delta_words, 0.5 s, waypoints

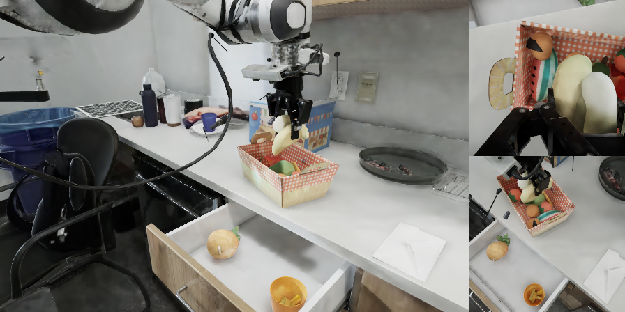R 134 211 707, 2 100 2, -54 -1 84, 54. Camera 589, 0 36 93, 100 1 0

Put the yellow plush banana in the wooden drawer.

R left 9 up 5 near 7 tipnear 1 tipleft 1 close 40
